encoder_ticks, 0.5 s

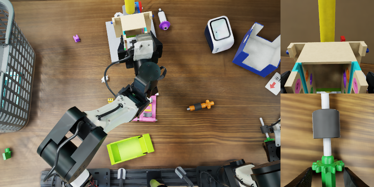R joints -75 80 29 -32 -19 -84, 103 -435 18, 34 -3 -94, 14 -99 9, 39. L joints -42 104 52 47 -50 -3, 436 46 229, 99 16 -5, 16 -99 -3, 89. Camera 44 41 903, 29 0 -96, -2 -100 0
1190,2955,2378,1681,1827,1098,39,1575,3228,2636,2585,1477,2016,89

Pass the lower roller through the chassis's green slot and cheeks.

1190,2955,2378,1681,1827,1098,0,1575,3228,2636,2585,1477,2016,90
